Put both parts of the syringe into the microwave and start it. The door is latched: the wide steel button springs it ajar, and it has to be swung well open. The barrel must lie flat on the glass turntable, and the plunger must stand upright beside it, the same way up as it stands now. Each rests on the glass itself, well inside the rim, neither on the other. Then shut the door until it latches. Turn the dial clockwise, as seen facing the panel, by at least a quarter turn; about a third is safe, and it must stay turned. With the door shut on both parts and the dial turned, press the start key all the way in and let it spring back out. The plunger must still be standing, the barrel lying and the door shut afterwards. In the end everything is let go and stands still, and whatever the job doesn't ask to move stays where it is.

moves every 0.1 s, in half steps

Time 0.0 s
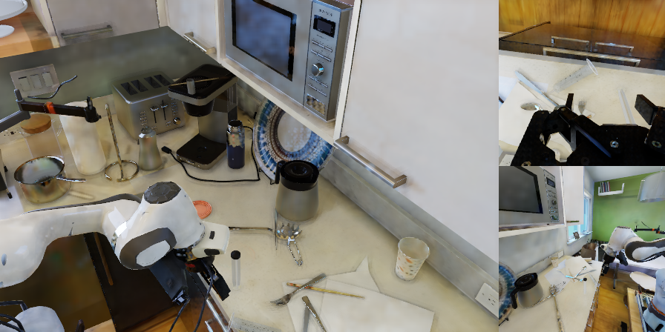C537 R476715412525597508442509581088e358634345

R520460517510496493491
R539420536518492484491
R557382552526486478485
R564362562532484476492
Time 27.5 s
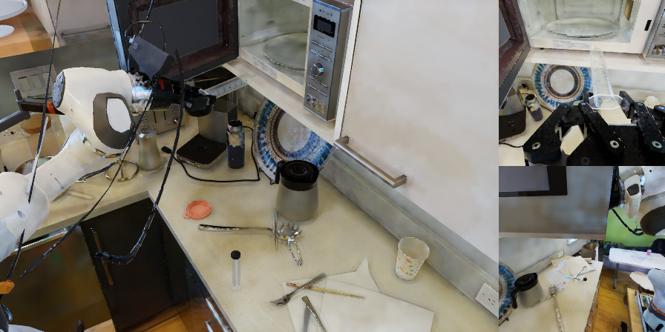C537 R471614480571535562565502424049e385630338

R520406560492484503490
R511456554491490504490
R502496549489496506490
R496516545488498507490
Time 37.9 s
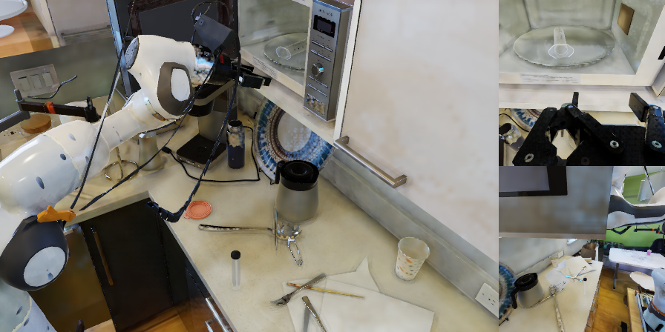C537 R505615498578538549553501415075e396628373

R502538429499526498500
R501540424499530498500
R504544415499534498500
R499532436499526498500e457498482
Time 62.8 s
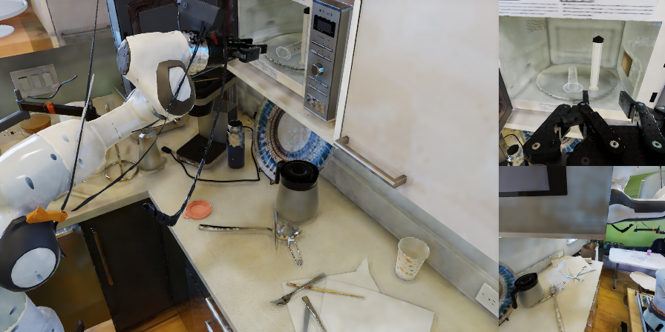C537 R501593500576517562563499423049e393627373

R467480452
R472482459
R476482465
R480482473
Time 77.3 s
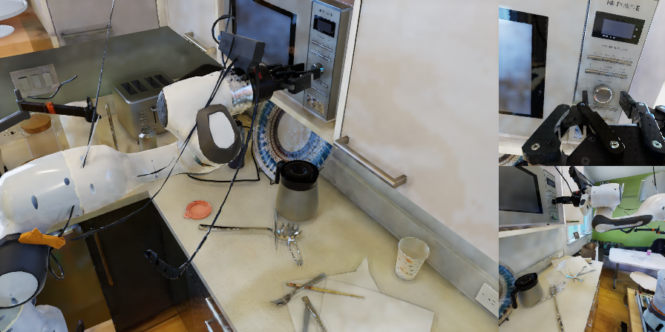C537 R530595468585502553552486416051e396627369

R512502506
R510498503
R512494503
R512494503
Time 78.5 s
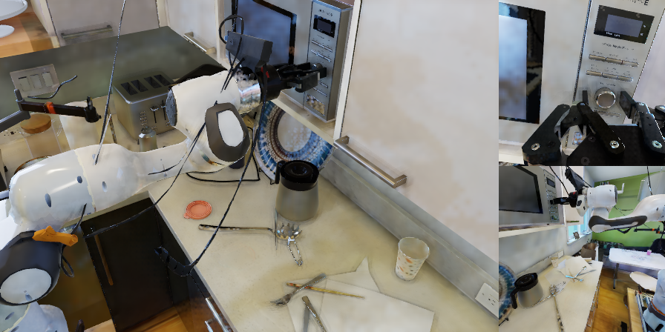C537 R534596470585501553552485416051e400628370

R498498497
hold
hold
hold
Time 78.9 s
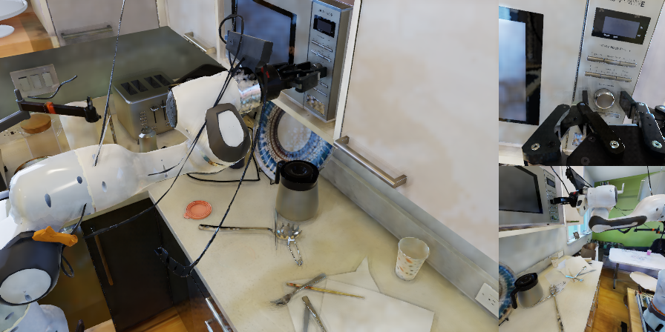C537 R534595470585500553553486416051e400628370

hold
hold
hold
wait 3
R499502498500500500460
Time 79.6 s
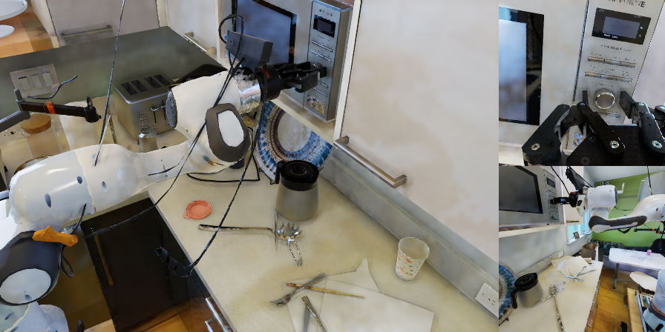C537 R534595470585500553553486416049e400628370

R499502498500500500460
R499502498500500500460
R499502498500500500463
R497502500500498500472
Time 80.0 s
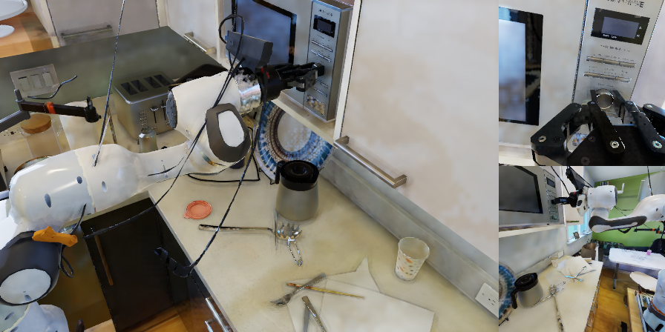C537 R534595470585500553553486416028e400628370

R497502500500498500472
R497502500500498500472
hold
hold
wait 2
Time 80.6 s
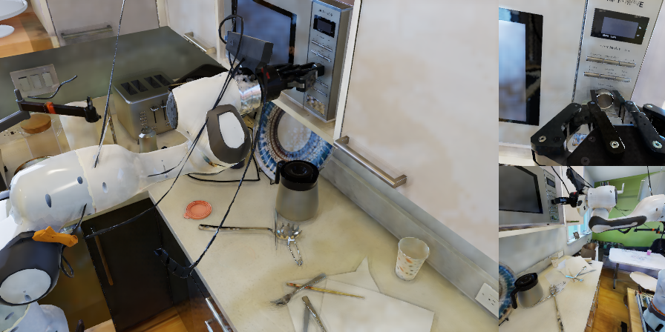C537 R534595470584500554553487416028e400628370

R497502500525500516490
R497502500550500533490
R497502500582500553490
R498502501605500566490
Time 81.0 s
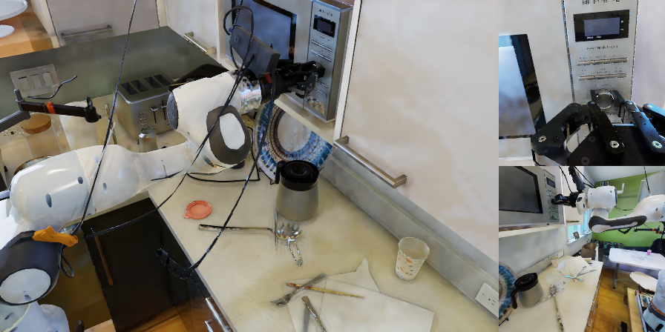C537 R534595470584500554553518417028e400628371

R497502502620500577490
R497502502628500581490
R497502502632500586490
R495502504635500586490
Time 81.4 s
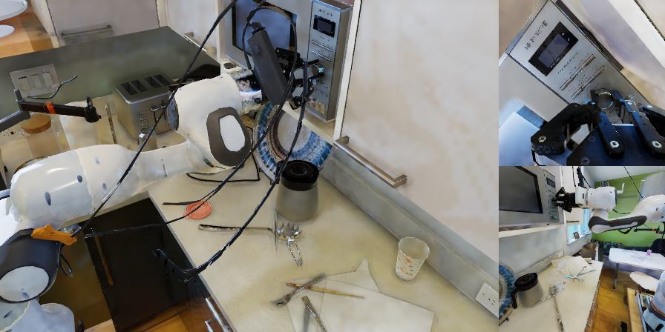C537 R534595469584499554532580450028e399628372

R495500504635500586490
R494500505635500586490
R494498505626500581490
R494496505616500575490
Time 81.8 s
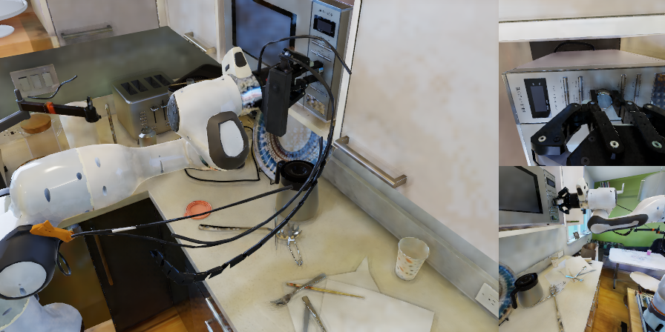C537 R535595469584499554492599513028e398628373

R494496505578500551490
R494494505544502529490
R494494505521502514490
R494494505510502507490
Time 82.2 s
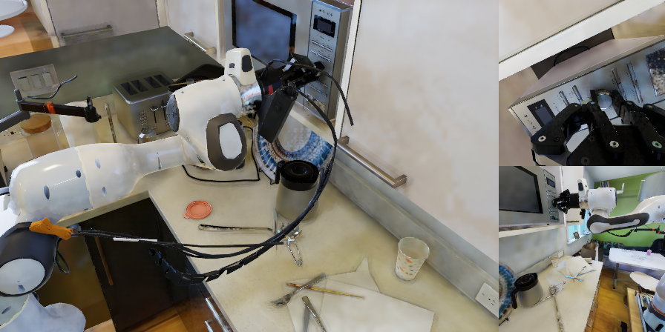C537 R535596469585500553477590537028e397628374

R494494505505500504490
R494494505
R494494505
R494494505
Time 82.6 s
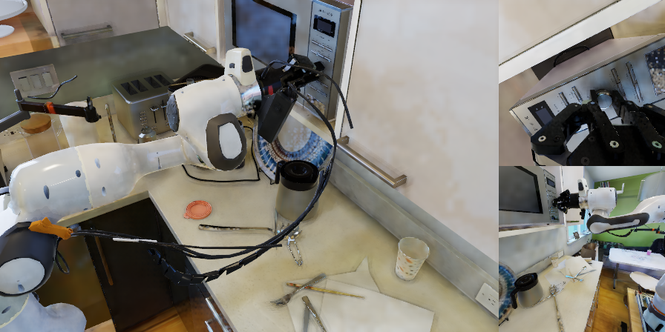C537 R535596469585500553476589539028e397628374

R494494505
R494494505
R494494505
R494494505
R494494505
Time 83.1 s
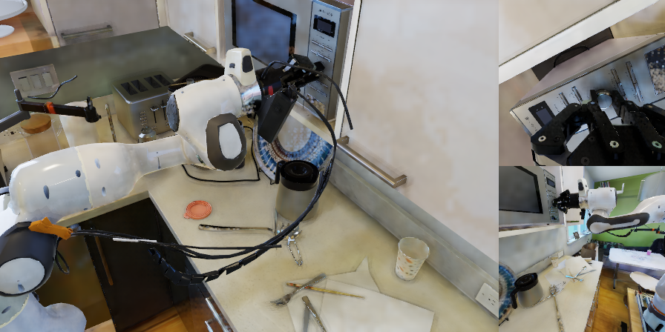C537 R535596469585500553476589539028e397628374

R494494505499500498518
R494494505499500498518
R494494505499500498518
R502498496500502500511
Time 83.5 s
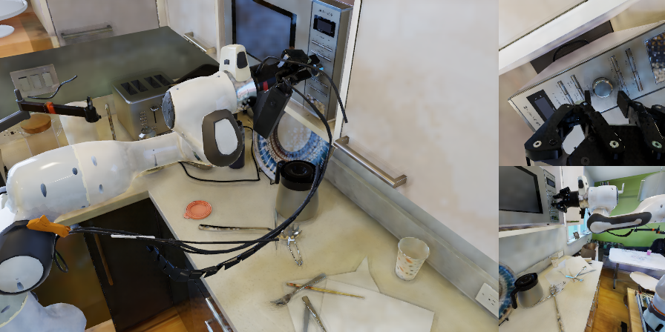C537 R532594472584499555476589539044e396628374

R518506484
R524510479
R521510484
R512508496
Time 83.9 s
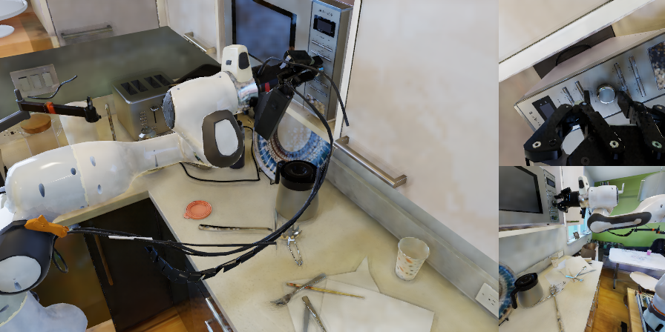C537 R533594469585499553476589540046e396628375

R505508504
R502506506
R502502506
hold
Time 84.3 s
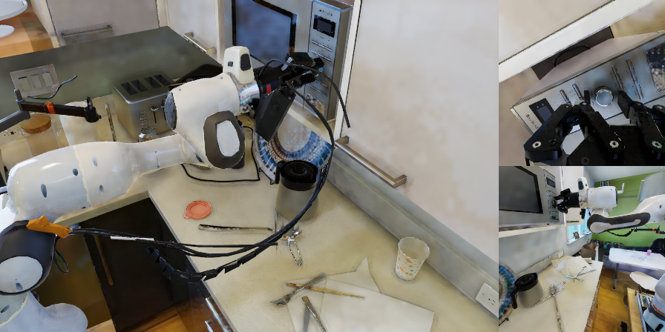C537 R534595469585500553476589539046e396628374

R483498490
R464496479
R464512469497508502487
R468528464493518508487
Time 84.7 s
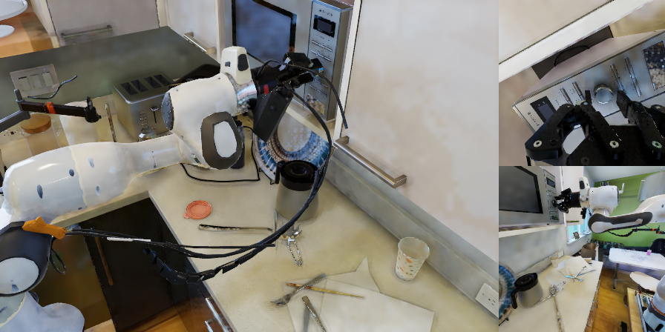C537 R532595468585500552476589539038e394628374

R483550460490532513472
R494560459489540516481
R498556464490538513482
R502550469490534510478
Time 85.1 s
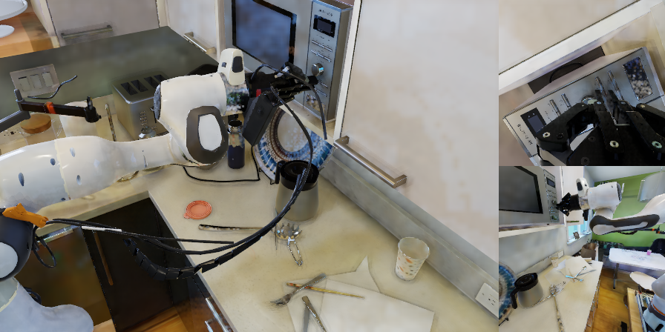C537 R532602466591509539474588539013e387629380

R504540469492530509487
R505532474492526506489
R505524476494522505500
R502514483496516501500
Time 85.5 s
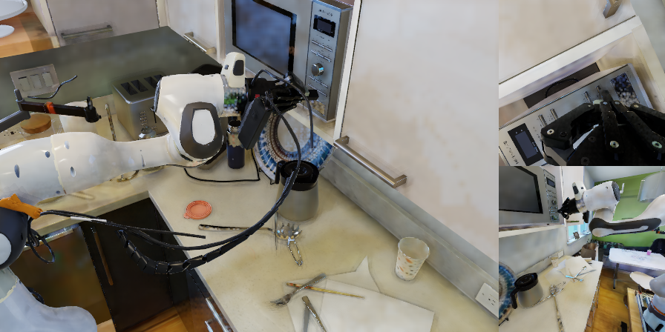C537 R534608463595515529474589539001e383630385

R503504490497512500500
R506498495499508498500
R510494500499506498499
R512490503
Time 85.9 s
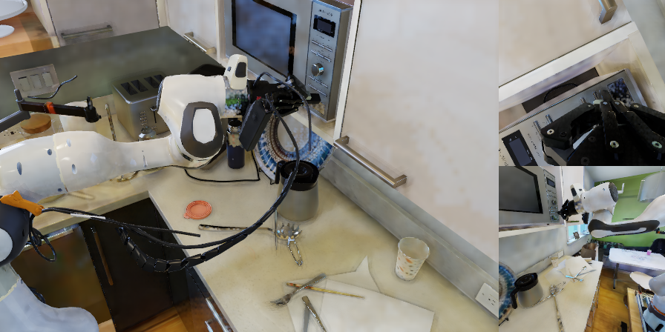C537 R535610463595516526475589539001e383631387

R507486502
R504486502
R500486500
R498488501
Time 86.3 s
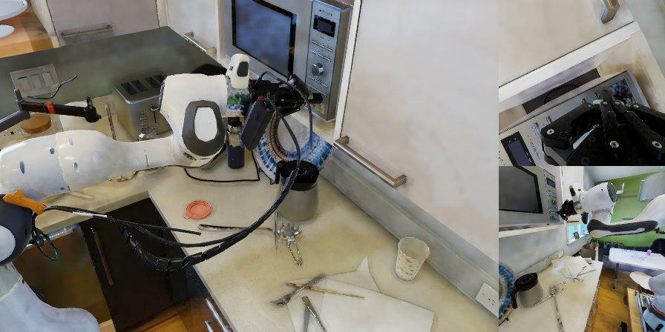C537 R536610463596516525475589539001e384631388

R498488501
R498488501
R498490501
R500494500
hold
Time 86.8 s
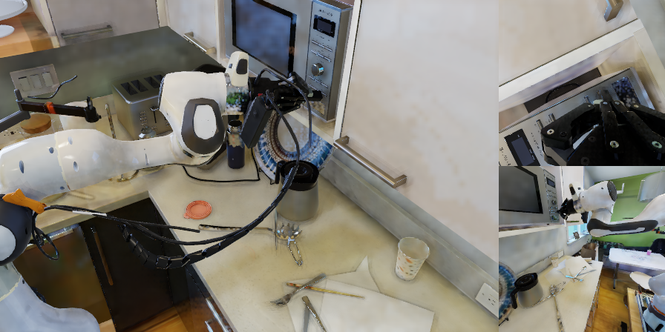C537 R536608463596515525476589539001e384631388

hold
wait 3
R503502500
R506504501
R507504502
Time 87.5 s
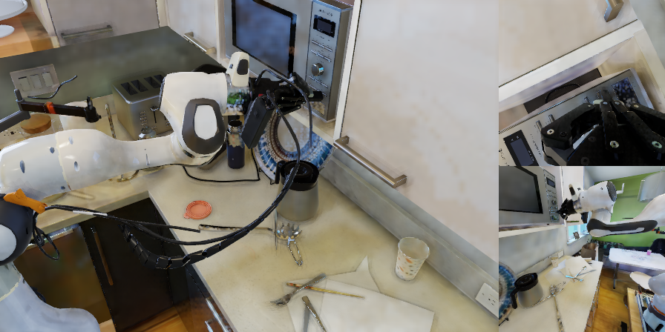C537 R536609463596515524476589539001e384631388

R508502504
R509500506
R509498506
R509498506
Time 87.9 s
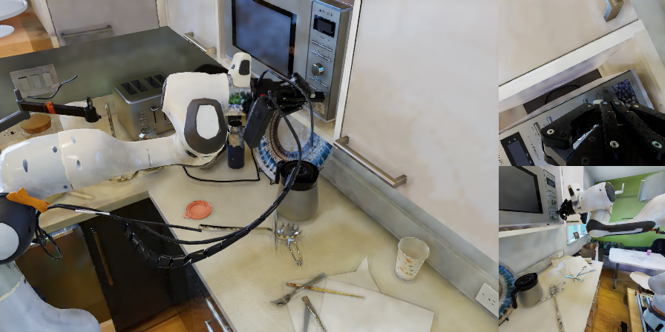C537 R537609464596515524476589538001e385631389

R510498507
R510498507
R513498508
R513498508
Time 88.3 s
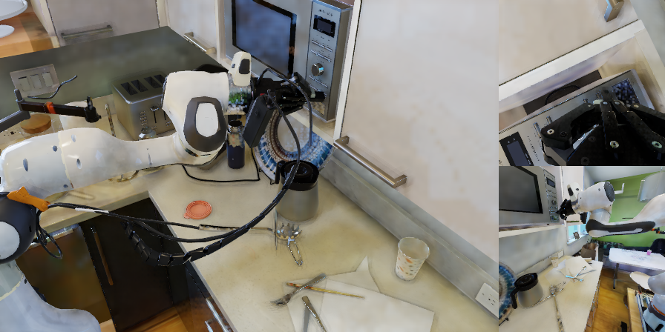C537 R538609464596515522477589538001e385631390

R513498508
R514498509
R514498509
R514498509503494500499
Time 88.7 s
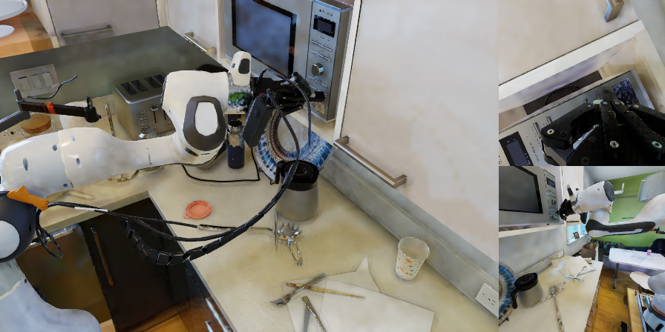C537 R538609464596515521477590538001e385632390

R514498509503494500499
R514498509503494500499
R514498509503494500499
R514498509503494500499
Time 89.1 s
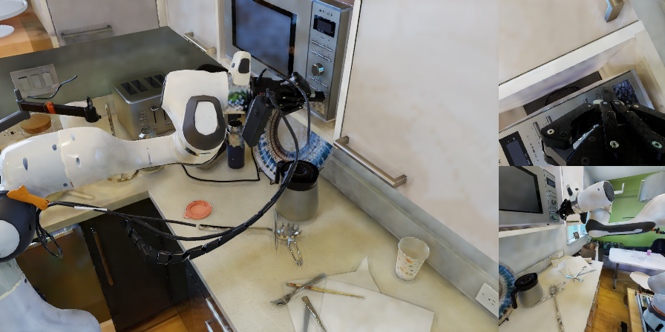C537 R538609464597515521478590538001e385632390

R514498509503494500499
R514498509503492500499
R514498509503492500499
R514498509503492500499
R496496505503492500499
R480494500504492502499
R461488494504492502522
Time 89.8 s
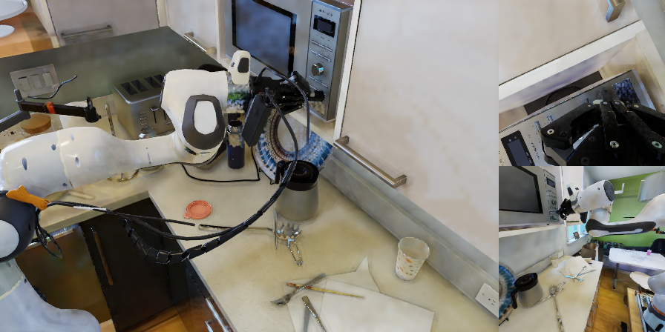C537 R537608464597515521478590538002e384632390

R443486490503492500522
R434490489501494502540
R432496486500496503540
R437498482498498501532
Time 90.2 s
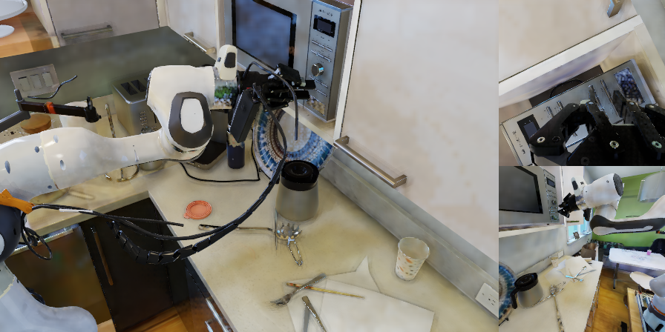C537 R529604463596514524477589539037e379631387

R452504483498498501523
R460506480498500501540
R466508481498500504537
R468508481498500504529
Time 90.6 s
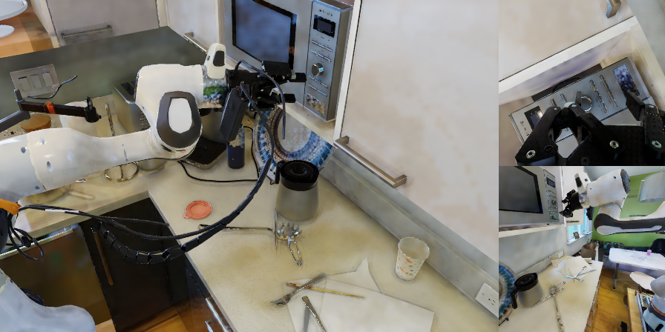C537 R525603462596514524478589539072e375631386

R467506482498498504520
R468506484500498503511
R468508484
R471508484
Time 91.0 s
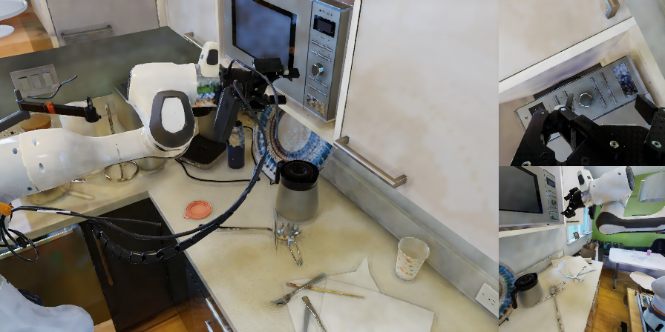C537 R522602462596514524478589540088e372632385

R474510485
R479510486
R485512486
R489514488
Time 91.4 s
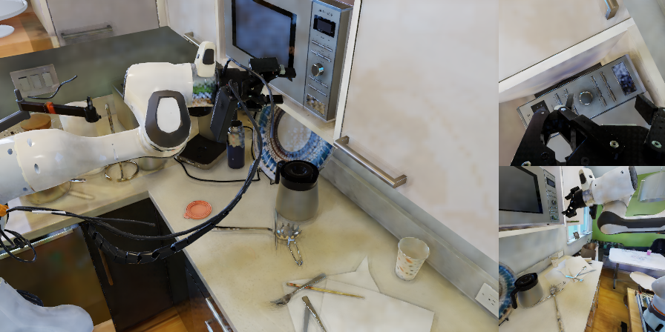C537 R520602461596513523478589540088e370632385

R489514488
R490512490
R490510490
R491506494
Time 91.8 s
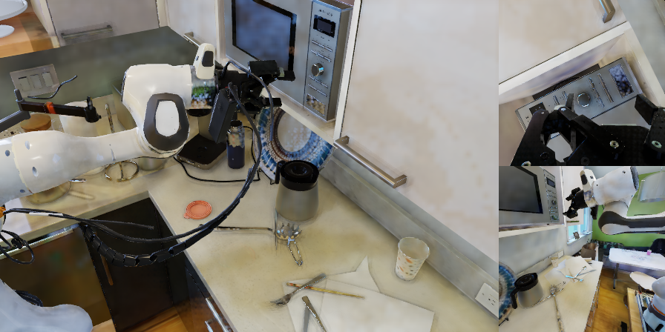C537 R519603460596515524476589539088e369632384

R496504498
hold
hold
hold
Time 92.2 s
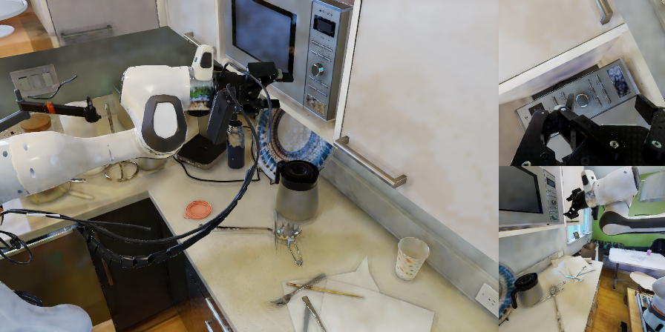C537 R519603460596515524476589539088e368632384

hold
R501498502
R501498502
R501498502
